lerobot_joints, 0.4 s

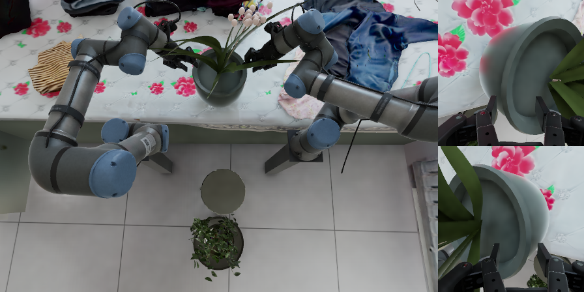R joints -36 -66 -134 -42 109 58, 274 -121 255, 0 54 -84, 0 -84 -54, 50. L joints -94 -63 -129 -76 57 -6, 277 122 253, 0 -54 -84, 0 -84 54, 51. Camera -276 8 1126, 24 -1 -97, 0 -100 1
{"right_j1.pos": -36.0, "right_j2.pos": -66.4, "right_j3.pos": -133.8, "right_j4.pos": -42.0, "right_j5.pos": 108.6, "right_j6.pos": 58.2, "right_grip.pos": 57, "left_j1.pos": -94.1, "left_j2.pos": -62.8, "left_j3.pos": -129.4, "left_j4.pos": -75.5, "left_j5.pos": 57.3, "left_j6.pos": -5.6, "left_grip.pos": 58}

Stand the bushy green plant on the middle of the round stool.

{"right_j1.pos": -33.3, "right_j2.pos": -62.1, "right_j3.pos": -134.4, "right_j4.pos": -44.7, "right_j5.pos": 107.4, "right_j6.pos": 60.6, "right_grip.pos": 57, "left_j1.pos": -93.2, "left_j2.pos": -58.7, "left_j3.pos": -129.5, "left_j4.pos": -79.9, "left_j5.pos": 57.2, "left_j6.pos": -4.6, "left_grip.pos": 57}
